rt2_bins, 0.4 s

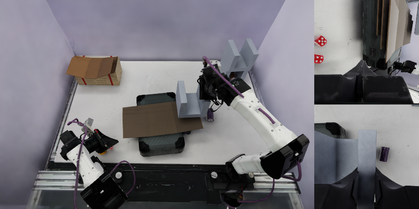R 302 -176 247, 68 5 -73, 5 -100 -2, 25. L 141 239 97, 66 -58 -48, 8 -58 81, 0. Camera -203 21 949, 54 2 -84, 0 -100 -2

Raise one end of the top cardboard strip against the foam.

0 95 204 125 129 126 147 215 128 128 128 128 128 128 255
